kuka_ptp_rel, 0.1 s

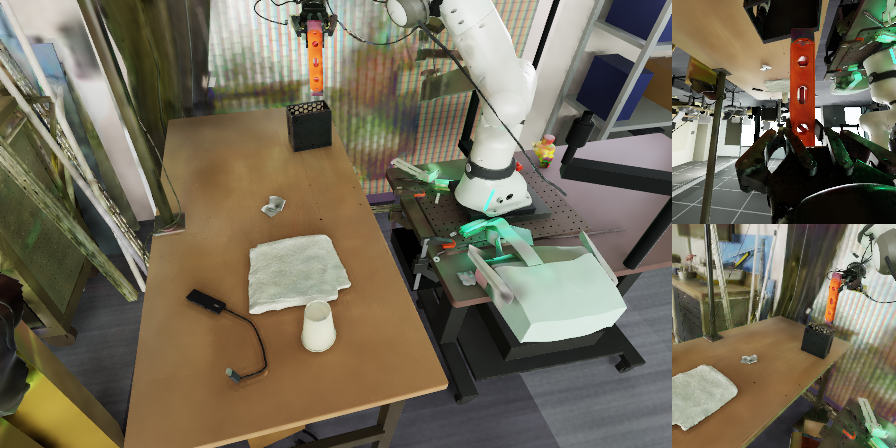R joints -35 41 -37 -64 60 46 -138, 441 -343 340, 11 87 -47, -99 12 -1, 42. Camera 599 866 764, -13 -72 -69, -98 18 0

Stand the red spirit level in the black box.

PTP_REL {A1 -0.22, A2 0.15, A3 0.18, A4 0.25, A5 0.06, A6 -0.13, A7 -0.02}
GRIP(1.6)
